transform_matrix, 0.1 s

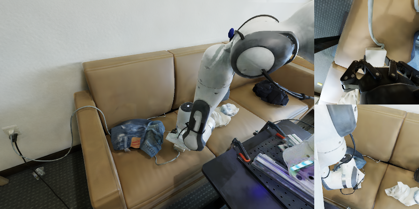R 406 199 52, 2 -9 -100, 86 51 -3, 69. Camera 43 607 835, 64 -38 -67, -46 -89 6
matrix: -0.510 0.860 0.024 0.406 0.855 0.510 -0.090 0.199 -0.090 -0.025 -0.996 0.052; gripper: 0.069

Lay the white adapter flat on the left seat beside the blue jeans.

matrix: -0.495 0.868 0.039 0.409 0.865 0.496 -0.078 0.205 -0.087 -0.004 -0.996 0.048; gripper: 0.029
